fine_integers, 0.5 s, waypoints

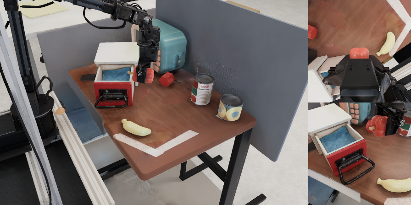R 297 -52 126, -2 1 -100, -65 -76 1, 41. Camera -12 -642 510, 41 70 -59, 87 -50 1
29684,-5201,12633,-29438,10954,260,4132

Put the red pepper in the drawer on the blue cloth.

27578,1341,14572,-28239,13703,-6,0
